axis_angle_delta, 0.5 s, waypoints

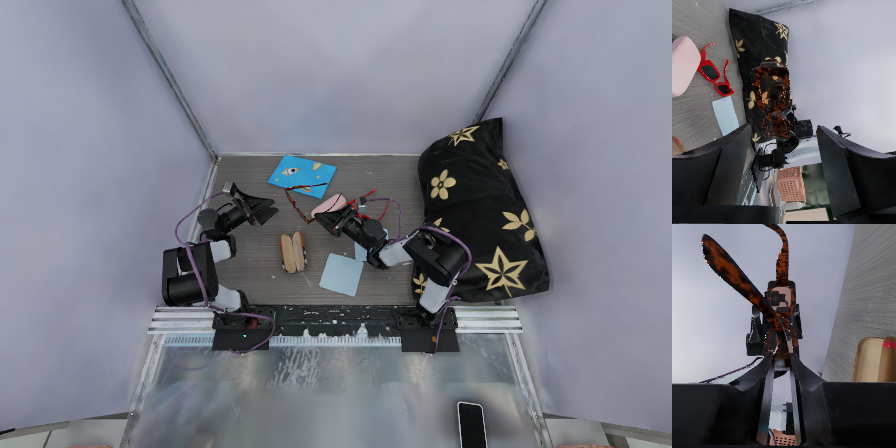R 286 48 203, 63 77 12, 16 2 -99, 17. L 312 205 228, 61 -79 8, -20 -5 98, 72. Camera -179 -15 954, 50 1 -87, 0 -100 -1

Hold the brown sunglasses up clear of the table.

right position: 0.0 0.2 0.9; rotation: 0.64 -0.64 0.41 2.5; gripper: 0.3
left position: 0.0 0.0 -0.1; rotation: -0.08 0.75 -0.65 0.3
